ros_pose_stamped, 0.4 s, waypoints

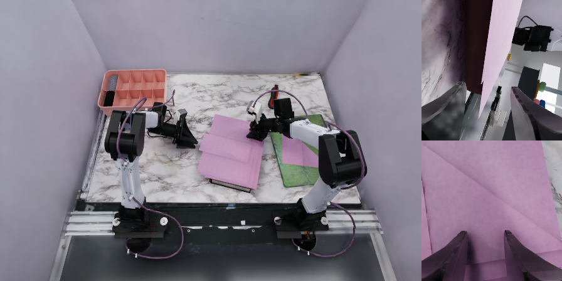R 362 -132 79, 34 73 -59, 90 -43 -2, 32. L 311 109 75, -7 -94 -32, 4 -33 94, 39. Camera -175 52 946, 49 -2 -87, -1 -100 1
right_pose: {position: {x: 0.3622, y: -0.1317, z: 0.0792}, orientation: {x: -0.756, y: -0.472, z: -0.377, w: 0.249}}
right_gripper: {position: 0.0325}
left_pose: {position: {x: 0.3109, y: 0.1088, z: 0.0745}, orientation: {x: 0.814, y: -0.005, z: -0.042, w: 0.579}}
left_gripper: {position: 0.0393}

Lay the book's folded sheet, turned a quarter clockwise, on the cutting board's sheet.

right_pose: {position: {x: 0.3511, y: -0.1365, z: 0.0557}, orientation: {x: -0.780, y: -0.463, z: -0.338, w: 0.249}}
right_gripper: {position: 0.0324}
left_pose: {position: {x: 0.3018, y: 0.0775, z: 0.0706}, orientation: {x: 0.811, y: -0.023, z: -0.033, w: 0.584}}
left_gripper: {position: 0.0395}
